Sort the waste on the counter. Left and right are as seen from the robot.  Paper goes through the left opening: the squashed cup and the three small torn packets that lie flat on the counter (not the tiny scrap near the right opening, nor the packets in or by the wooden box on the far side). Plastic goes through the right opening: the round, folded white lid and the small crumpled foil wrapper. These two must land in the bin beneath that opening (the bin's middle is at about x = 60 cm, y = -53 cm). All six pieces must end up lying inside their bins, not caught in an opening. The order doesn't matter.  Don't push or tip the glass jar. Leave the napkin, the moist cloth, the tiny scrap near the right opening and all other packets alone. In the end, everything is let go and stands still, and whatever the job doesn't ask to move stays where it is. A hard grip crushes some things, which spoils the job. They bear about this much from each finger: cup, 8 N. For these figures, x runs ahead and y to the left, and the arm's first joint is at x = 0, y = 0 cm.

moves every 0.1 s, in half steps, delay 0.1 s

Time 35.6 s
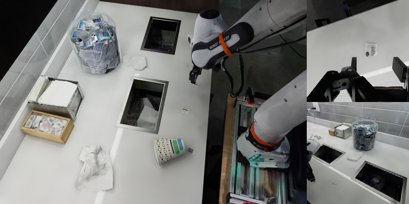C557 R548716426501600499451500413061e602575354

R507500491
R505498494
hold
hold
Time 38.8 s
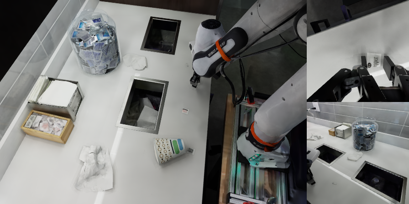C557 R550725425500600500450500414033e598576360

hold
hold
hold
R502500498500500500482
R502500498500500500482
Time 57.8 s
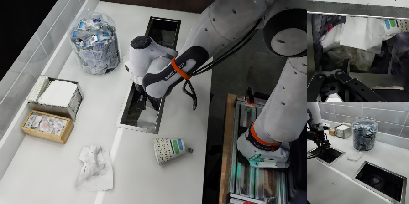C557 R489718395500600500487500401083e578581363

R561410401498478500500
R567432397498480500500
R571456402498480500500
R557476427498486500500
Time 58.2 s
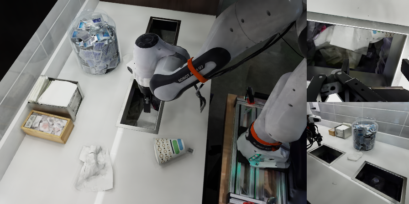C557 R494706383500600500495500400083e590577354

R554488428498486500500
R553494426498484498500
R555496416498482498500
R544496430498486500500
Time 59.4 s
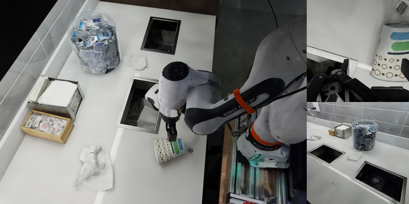C557 R513705352500600500513501401083e613576342

R528494460498494500500
R523494466
R521494470500496498500
R519494469
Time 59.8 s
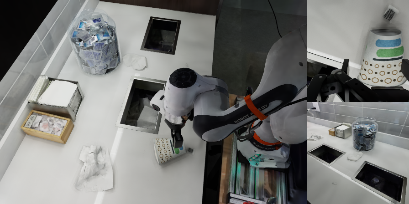C557 R517705347499600500516500401083e618576341

R517496469
R517496471
R517496471
R517496471498498500500
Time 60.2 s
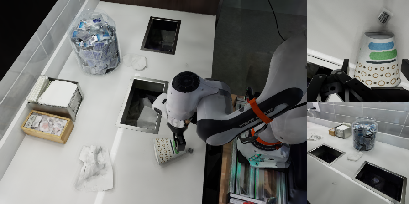C557 R518705344499600501517501402083e620577341

R516494475
R512494479
R509494485
R507494489
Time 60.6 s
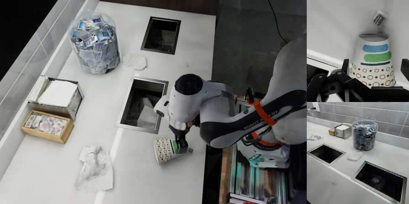C557 R520705342499600500518500402083e621577340

R505496488
R505496488
R505496488
R505496490
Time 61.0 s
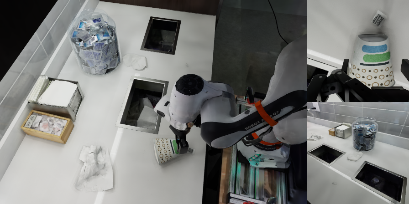C557 R520705342499600500518500402083e622577340

R503496494
R500498496
hold
hold
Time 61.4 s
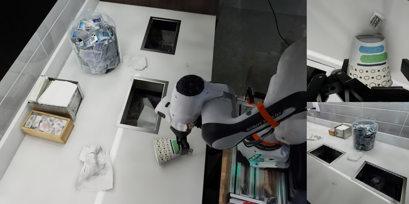C557 R521705341499600500518500402083e623577340

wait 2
R500530502
R500560504500498498500
R500560504
R496576504
R490586505
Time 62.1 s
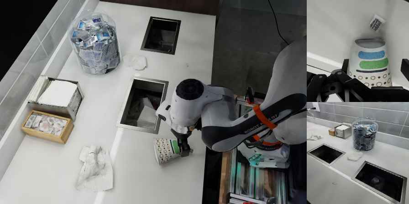C557 R522710340501600500519500402083e619577340

R488586505
R489582507
R479560506
R469538505
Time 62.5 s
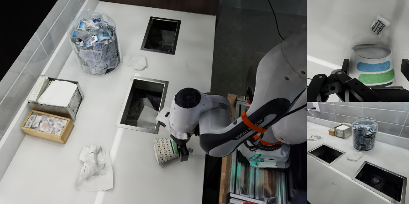C557 R522720340501600499519499402083e609576342

R455520510504504502500
R443510513504510504500
R434506516502516504500
R432508518502520502500
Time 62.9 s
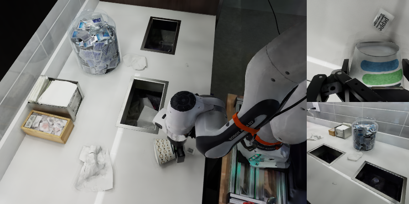C557 R519722340501600499515499401083e602575343

R430510520502522502500
R428512520502524502500
R428514520500524500500
R428514520500524500500
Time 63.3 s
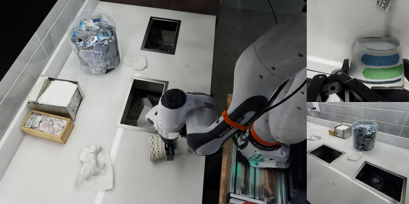C557 R511721342500600500504500400083e596576345

R428514522500524500500
R430514522500524500500
R431514526500522498500
R435512531500520498500
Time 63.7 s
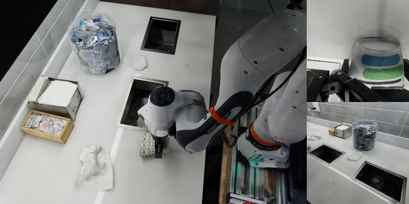C557 R503722344499600499491499400083e589577348

R440512541502514498500
R444512547502508498500
R451512552
R457512553
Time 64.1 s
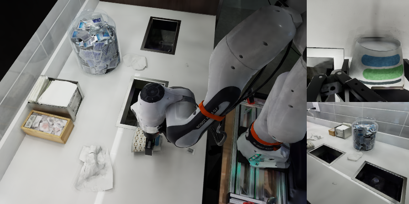C557 R496722347499600499484499401084e583578351

R463512553
R467512553
R471512556
R475512558
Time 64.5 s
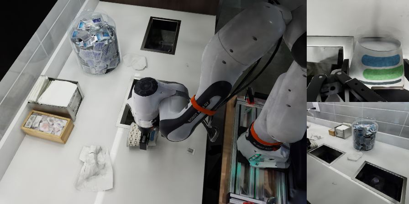C557 R491722353499600499482499402084e580579353

R477512560502496496500
R479512562502494496500
R479512562502494498500
R479512562502494498500
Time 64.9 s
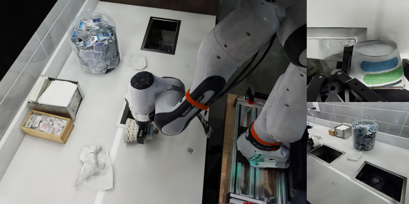C557 R489722359499600499481499402084e578580356

R483512561502494498505
R485512561502494498505
R489512561502494496505
R492512564502494496500
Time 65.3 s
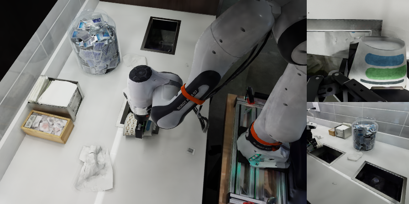C557 R487722365499600499481499402089e577581358

R493510562502494496500
R493510558502494498500
R494510552502494498500
R495512540
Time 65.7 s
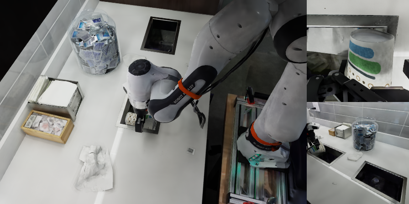C557 R487722371499600499481499402089e577581359

R495512536
R495512534
R495510538
R496510542
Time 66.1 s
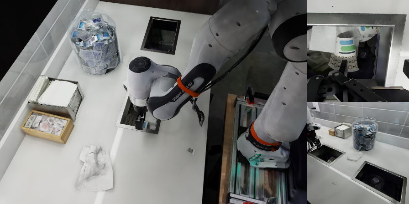C557 R487722373499600499482499402089e576581360

R497510540
R495512532
R496512526
R496512522
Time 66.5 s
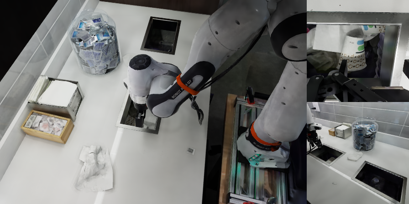C557 R487722376499600499482499402089e576581360

R496510522
R496510522
R496510520
R497508514
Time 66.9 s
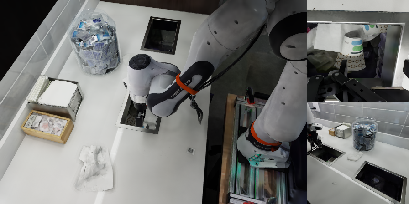C557 R487722377499600499483499401089e576581361

R497504508
hold
hold
R500496498
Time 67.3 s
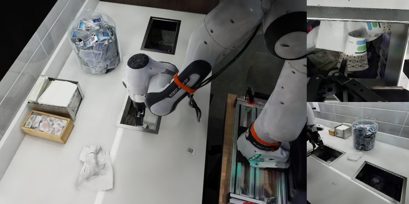C557 R486724379500600500484500401089e574582362

R502498498
R502498496
R502498496
R502498496
R502498496
R502498496
R502498496
R511494485500502500500e511494489
R536482451500506498500e535482467
R576466406501510494500e576468438
R626452362501518492500e624456410
R671442336501524494500e677452401
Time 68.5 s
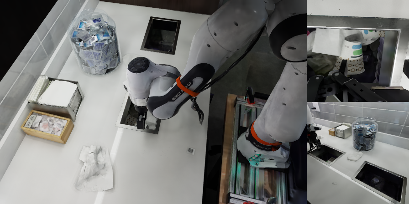C557 R490723372503600500483500401089e578581359

R705444337500528496500e721460407
R664458392500522498500e682474435
R670470412500524500500e692490456
R665484430496524500500e686506480
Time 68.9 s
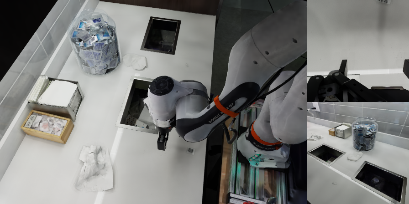C557 R514717349508600500475502403089e599576347

R656496435494524499500e675516495
R625500451494520501500e644518504
R577498473496516504500e602516507
R539496487495512506500
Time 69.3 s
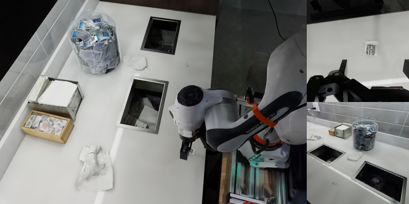C557 R534716340511599499468503405089e618576345

R515496493496510504500
R506498495494508501500
R505500492494508501500
R505502492494508501500
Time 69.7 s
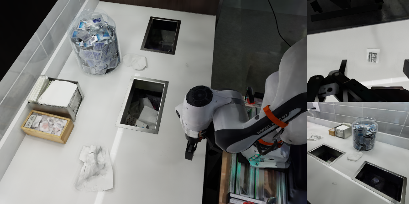C557 R537716340509600499466502406089e624577345

R505500492496506502500
R503500494
hold
hold
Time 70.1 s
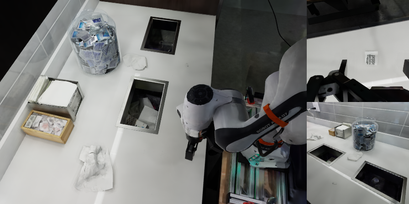C557 R537716339509600497463500407089e625577346

hold
hold
hold
hold
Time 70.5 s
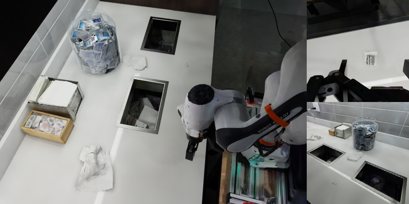C557 R538716339508600497463500407089e626578346

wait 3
R496516502500500500460
R496528502500500500460
R498534500500502500460
R500538500500500498460
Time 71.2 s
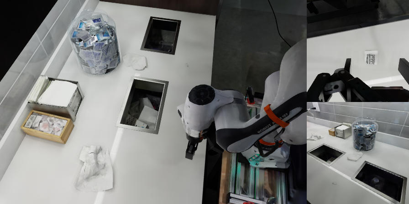C557 R537717339507600497463500407072e625577346

R498534498500500498468
R498532496500500498476
R498526496500500498486
R498524496500500498495
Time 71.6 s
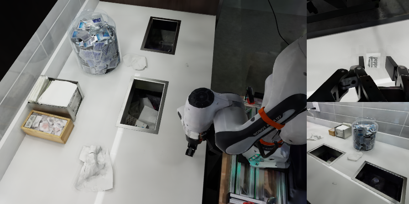C557 R537721340507600497462500407037e620576346

R498520496
R498518496
R498514496
R498514496
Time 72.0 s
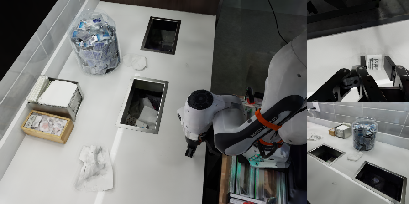C557 R537723340507600497462500407035e617576346

R498512496
R498512496
R498510496
R498510496
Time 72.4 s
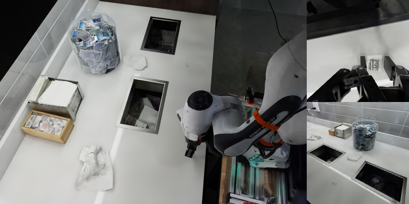C557 R537724340507600497462500407035e615576346

R498508496
R498506496
R498506496
R498504496
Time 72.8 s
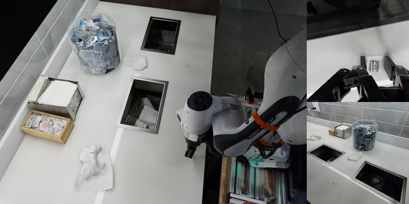C557 R537725339507600497462500407035e614576346

hold
hold
hold
R500502502
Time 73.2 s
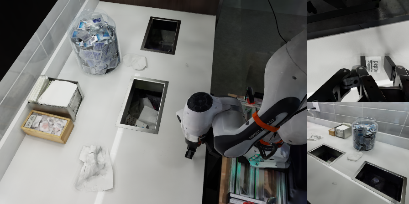C557 R537725339507600497462500407035e614576346

R500500502
R500500502498500498479
R500500502498500498479
R500500502500500498482
R504502504500500498491
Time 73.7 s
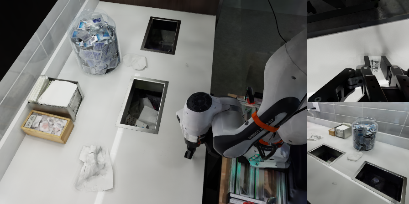C557 R536724338507600497462500407024e614575346

R506502505500498498491
R506502505500498498491
R506502505
R506502505
R506502505
R506502505
R506502505
R506502505
R506502505
R506502505
R506502505
R501484508
R497464510
R475454528
R454442544
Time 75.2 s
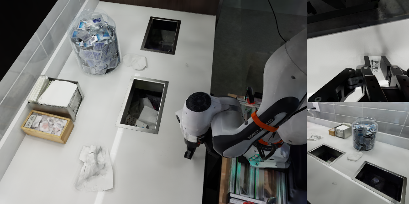C557 R536724338508600496462500408024e613575346

R449446552
R440458563502496502490
R438472569
R433482573504494500490
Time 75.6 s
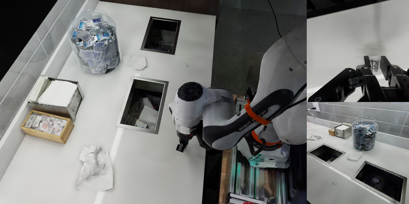C557 R528718344506600496460498408024e612575346

R427490576504494500490
R421494577504494500490
R417496577504494500490
R413498577504494502490
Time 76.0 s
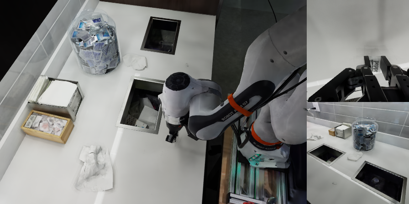C557 R518717352505600497460499408024e604575348

R411498579504494502490
R413500579506494505490
R413500581506494505490
R413502581506494505490
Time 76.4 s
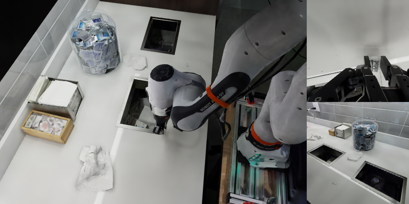C557 R506718361503600497460498408024e593576351

R421500573506494505490
R428500570506494503490
R439500561506492503490
R447498556506492503490
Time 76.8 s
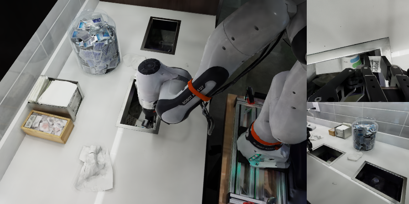C557 R496721369502600497459498409024e583579355

R455494550506492503490
R464492545506492503490
R470488542506494503490
R475486538508494503490
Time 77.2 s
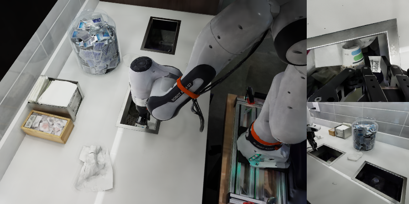C557 R490723373502600497460498408024e577581358

R477484538508494503490
R479484536508494503490
R481482536506494503490
R485480533506494503540
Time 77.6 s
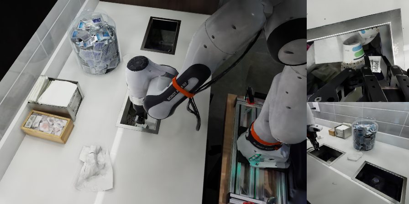C557 R487724375502600497460498408024e574582359

R489476529506494503540
R494476526506494503540
R496474524506492503540
R498476524506492503540
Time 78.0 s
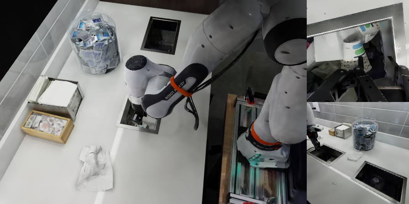C557 R486724375501600497460498409046e573582359

R498476524506492503538
R500476520506494503530
R503480514504496502521
R504484504502498500512
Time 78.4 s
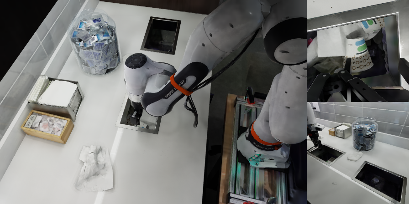C557 R485722378500600499462499407081e573582359

R506490499
R508496495
R510502495
R510502495
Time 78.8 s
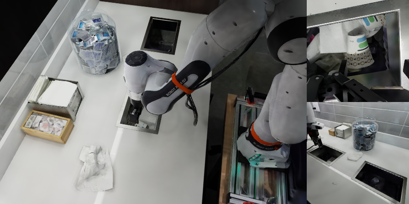C557 R485720379500600500463500407089e575582359

R508502495
R504502496
R502500496
hold
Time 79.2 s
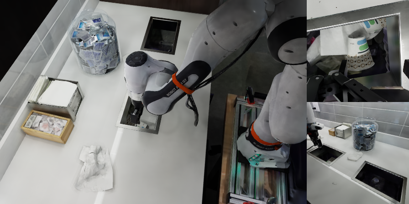C557 R486721379501600500463500407089e575581359

hold
R502470498
R504442498
R516410497
R527390494
